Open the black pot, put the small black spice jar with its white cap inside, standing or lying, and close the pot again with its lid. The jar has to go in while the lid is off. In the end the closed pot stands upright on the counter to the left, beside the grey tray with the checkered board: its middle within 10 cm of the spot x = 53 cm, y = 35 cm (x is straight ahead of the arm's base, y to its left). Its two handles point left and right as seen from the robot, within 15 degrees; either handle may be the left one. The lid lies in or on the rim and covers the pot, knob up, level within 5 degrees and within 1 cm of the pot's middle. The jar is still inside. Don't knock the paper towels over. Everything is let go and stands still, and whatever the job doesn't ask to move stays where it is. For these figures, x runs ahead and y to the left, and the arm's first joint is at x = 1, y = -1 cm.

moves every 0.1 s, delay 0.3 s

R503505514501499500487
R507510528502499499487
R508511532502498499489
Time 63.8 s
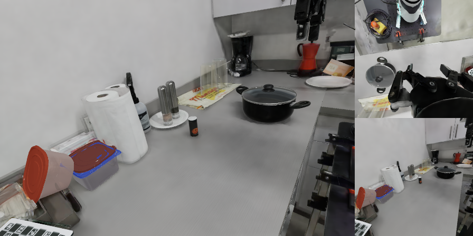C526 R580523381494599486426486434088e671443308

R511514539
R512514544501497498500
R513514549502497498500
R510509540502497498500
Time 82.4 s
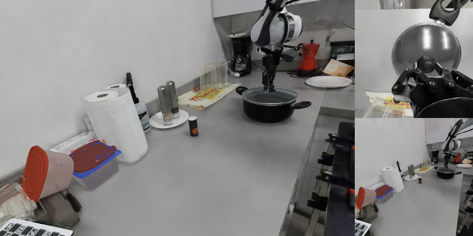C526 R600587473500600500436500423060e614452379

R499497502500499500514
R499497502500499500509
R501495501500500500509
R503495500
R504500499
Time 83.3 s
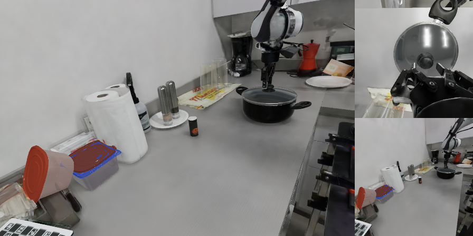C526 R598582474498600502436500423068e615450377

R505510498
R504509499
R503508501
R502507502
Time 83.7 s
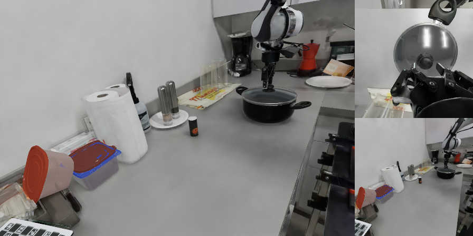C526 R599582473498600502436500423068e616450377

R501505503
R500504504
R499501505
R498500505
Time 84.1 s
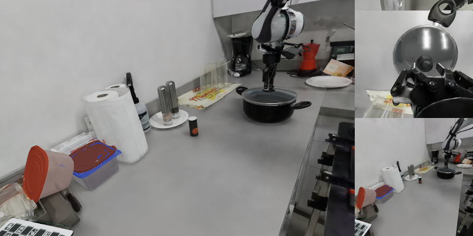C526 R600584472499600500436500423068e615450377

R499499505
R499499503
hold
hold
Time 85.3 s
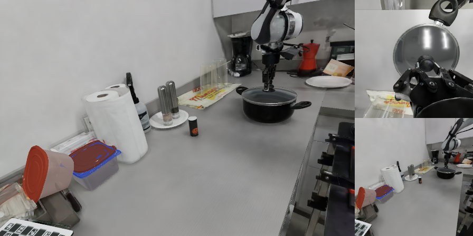C526 R600585473499600501436500423048e615451378

R500500500500500500460
hold
hold
hold
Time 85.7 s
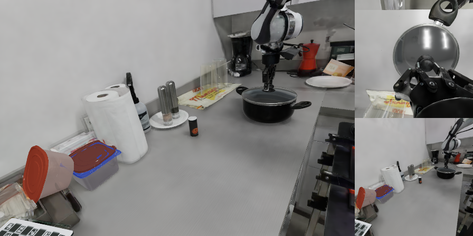C526 R600585473499600501436500423047e615451378

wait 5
R500494500
R500487500
R499475498
R498464496
R490460482
R483460468
R479463458
R477472448499498503490
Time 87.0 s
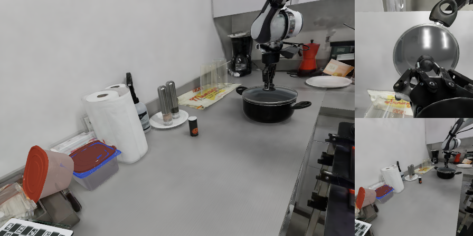C526 R600583473501600501436501423047e615450377

R477478443499497503490
R478482442500497503490
R485484455501498503490
R484484457501497503490
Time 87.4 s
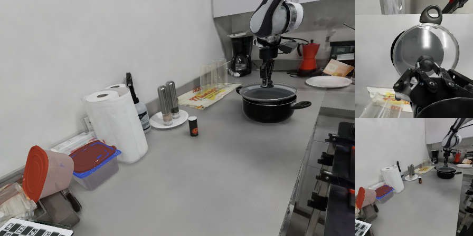C526 R594577466502600500437501423047e617446371

R482484456502497503490
R479485452502497504490
R481485460502497504490
R480485458502497504490
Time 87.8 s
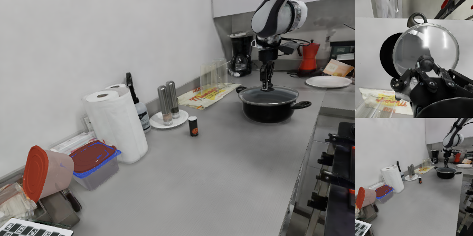C526 R589576454503600499438501421047e619442364

R480484457502497504490
R478484452502497504490
R482484461502498504490
R482484459502497504490
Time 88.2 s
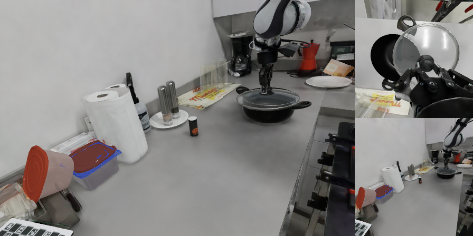C526 R584576443503600499441501420047e621439360

R481485457502497504490
R479485452502497504490
R483486461502497504490
R482485459501497504490
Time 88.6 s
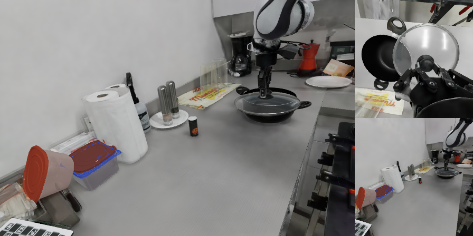C526 R579576433503600499443501418047e623437355

R482485458501497504490
R479485453502497504490
R483486462502497504490
R483487460502497504490
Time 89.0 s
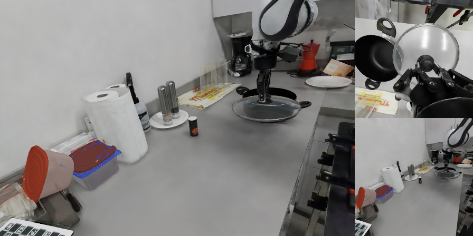C526 R573576423503600499445501417047e625436351

R483489459502497504490
R481491455502497504490
R485490463501497504490
R485498464501498504490
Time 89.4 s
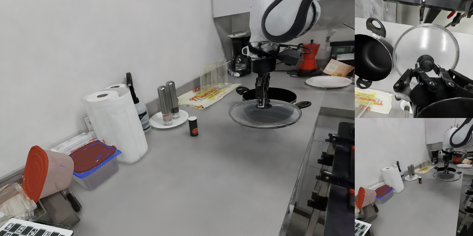C526 R568576412503600499447501415047e626435348

R486506466501498504490
R484513463501498504490
R486525468501498503490
R488534474501499503490
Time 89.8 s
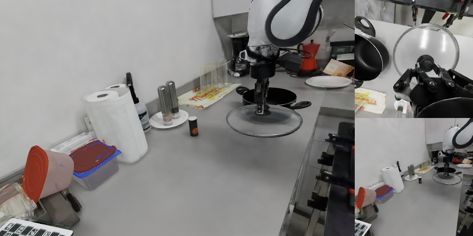C526 R563578402502600499449501414047e626434346

R490541481
R493530488
R494531493
R494528496
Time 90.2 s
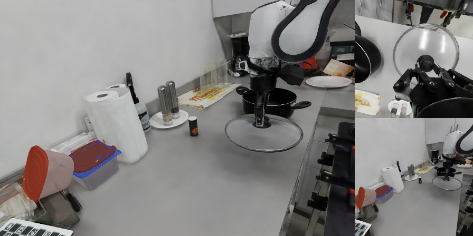C526 R560586394501600501451501413047e621436347

R493527498
R493524499
R493516501
R493512502
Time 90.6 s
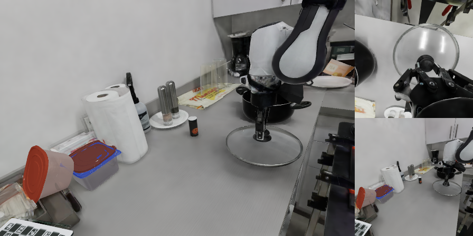C526 R560597392501600501451501413047e612440352

R494508503
R495506503
R496505503
R496504503
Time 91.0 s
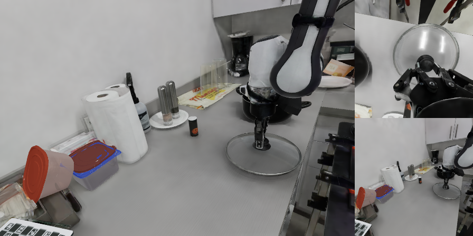C526 R560604391502600500450501413047e605444356

R496502503
R496502502
R496502502
R496500502
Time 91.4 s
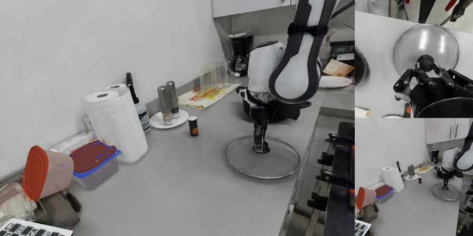C526 R559608391502600500450501413047e601446358

R496498502
R497495502
R497495502
R498495502
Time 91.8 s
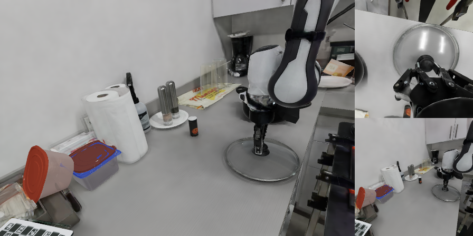C526 R559610391501600500450501413047e600447359

R498495502
R498495501
R499496500
R500496500
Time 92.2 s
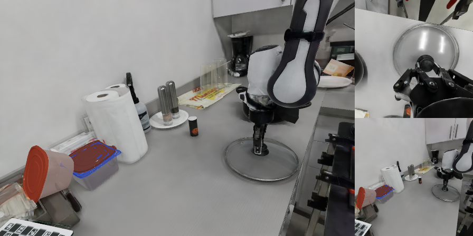C526 R559610391501600501450501413047e600447360

R500496499
R500496499
R501496499
R501496499500500500521
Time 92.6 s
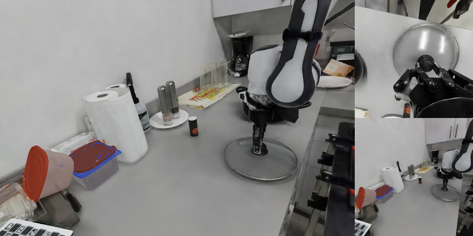C526 R558610392499600501451500413047e600447360

R501495499500500500521
R501494499500500500521
R503495498499500499515
R505482497499500498507
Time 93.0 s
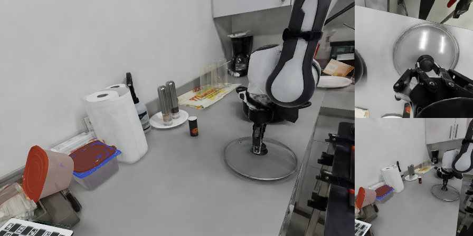C526 R558609392499600501451500413050e600447360

R505468497
R497451505498499498500
R489440513499497498500
R481448520499496498500
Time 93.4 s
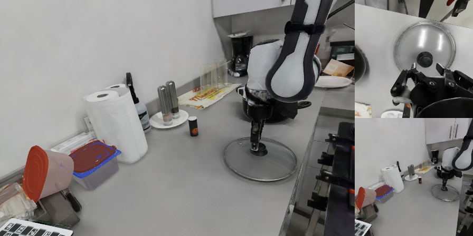C526 R556605393497600501451500413068e604445357

R476462526500495497500
R473477530500495496500
R480494524500496496500
R478504527499496495500
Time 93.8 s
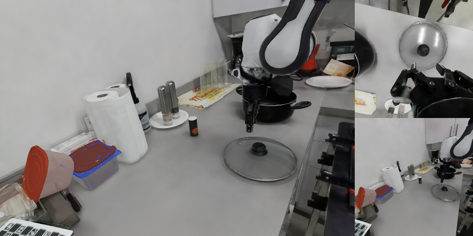C526 R552588397496600501452499412068e614438351

R475511531499496495500
R470514537499496495500
R474517532499497495500
R473520534499497495500
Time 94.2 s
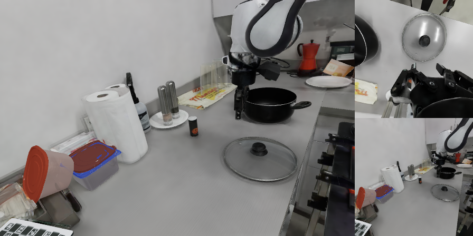C526 R544580403495600501455499410068e616438350

R471522535499497495500
R466522538498497495500
R472522532498498495500
R470523532498497495500
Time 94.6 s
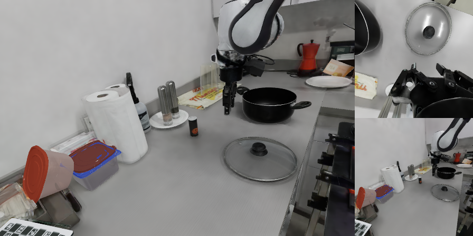C526 R536578411495600502458499409068e611440354

R468524533498497496500
R464523536498497496500
R470524530498498496500
R469525530498497496500
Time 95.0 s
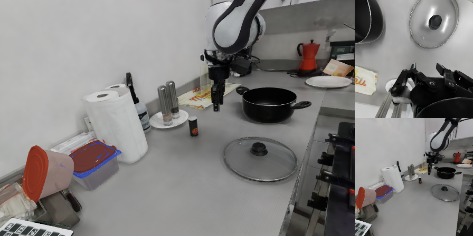C526 R528578420496600502461500408068e605444358

R467526531498497496500
R465526533498497496500
R469527529498498496500
R472528526498498496500
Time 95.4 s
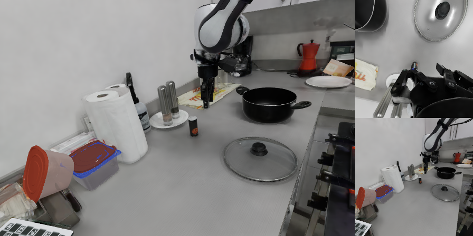C526 R520577428496600502464500407068e599449363

R476529522498499496500
R479528520498499496500
R482528517498499496500
R485527514498500497500
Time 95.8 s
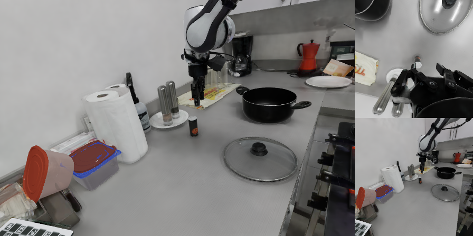C526 R512577436496600502466501406068e594455367

R487527512498500497500
R489528510498500496500
R490528509498500496500
R490528509498500496500
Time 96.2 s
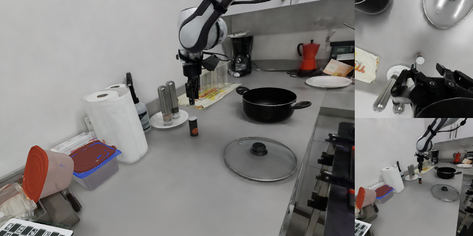C526 R507577441496600502466501406068e591459370

R491528508498500496500
R493528506498500497500
R496528504498500497500
R498528502498500497500
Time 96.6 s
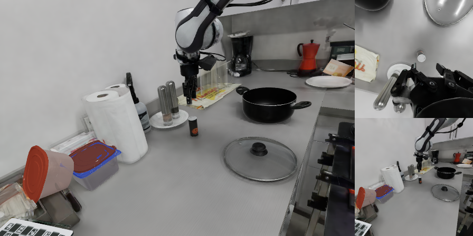C526 R504577443496600502466501406068e589462371

R499528501498500496500
R499528500498500496500
R499526500498500497500
R499523500499500497500
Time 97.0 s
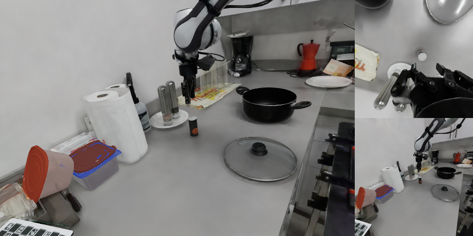C526 R503577444496600502466500406068e588463372

R500516500
R501508500
hold
R502497500
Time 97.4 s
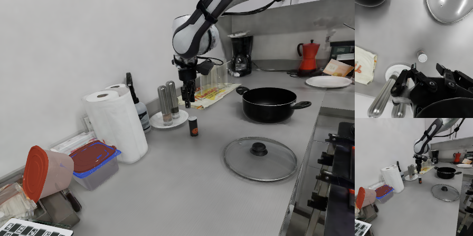C526 R503583444498600500466500406068e586467374

R502496499
R503497499
R503498499
R503498499
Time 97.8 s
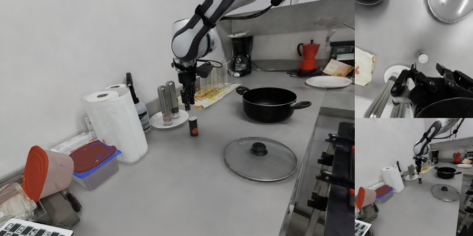C526 R502584445499600500466499406068e585469374

R503498498
R503498498
R503498498
R503498498
R503499498
R503500498
R502500498
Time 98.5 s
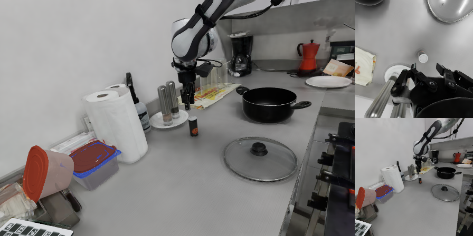C526 R502584445499600500466500406068e585469374

hold
hold
hold
hold
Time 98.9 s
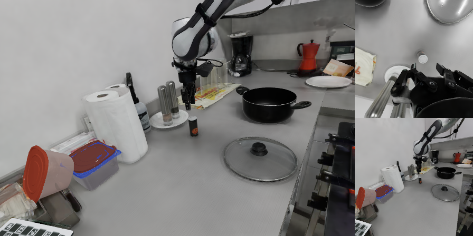C526 R503584444500600500466500406068e586468374

hold
R499511501
R499522500
R499535500
R497541502
R495543503
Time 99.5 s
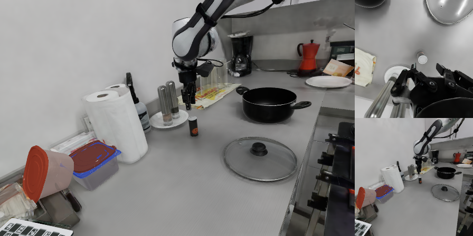C526 R504584444500600500466500406068e585468374

R493535504
R493529505
R492524505
R491521506
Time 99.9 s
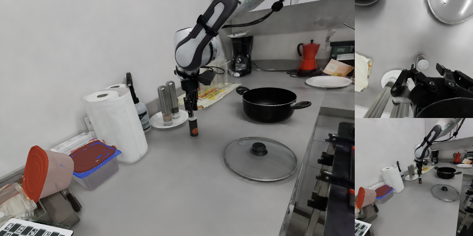C526 R505593442501600500466500406068e584471375

R491519506
R491518506
R490518506
R490518506
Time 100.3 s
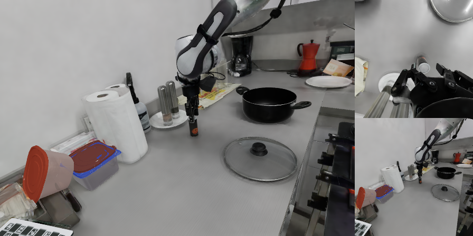C526 R505599442501600500466500406068e583473376

R490518506
R489516507
R489513507
R489510507
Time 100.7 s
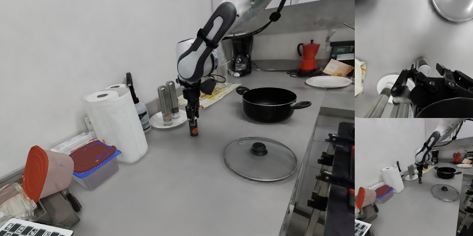C526 R506602442501600500466500406068e582475376

R489508507
R489508507
R489508507
R490508506
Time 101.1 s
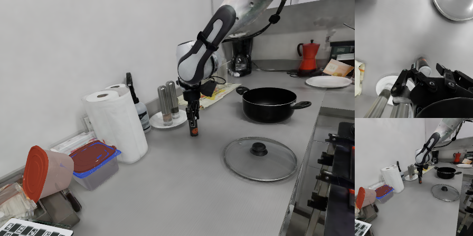C526 R506603442501600500466500406068e582476377

R493507504
R495504502
R497501500
R499498499
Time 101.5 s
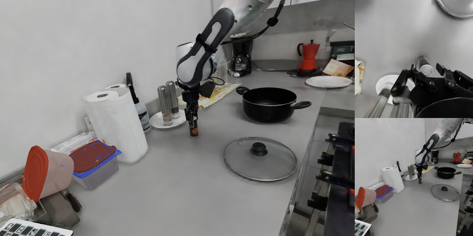C526 R504605443500600501467501406068e581478377

R500497499
R501497498
R502498498
R502498498
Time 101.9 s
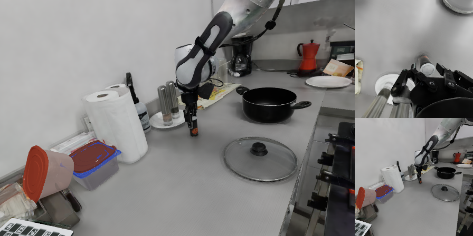C526 R503606444500600501466501406068e580479378

R502498498
R502498497
R502498497
R502498498
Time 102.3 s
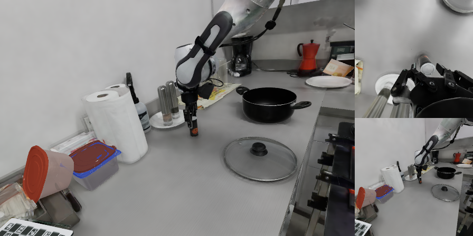C526 R502606444499600501466500406068e580479378

R503498498
R503498498
R503498498
R503498498
R503499498
R502499498
hold
R501500500500499500460
R500500500500499500460
R500500500500499500460
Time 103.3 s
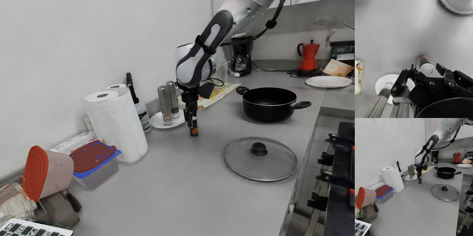C526 R503605444499600500466500406068e581479378

R500500501500500500460
R500500501500500500460
R500500501500500500460
R500500501500500500460
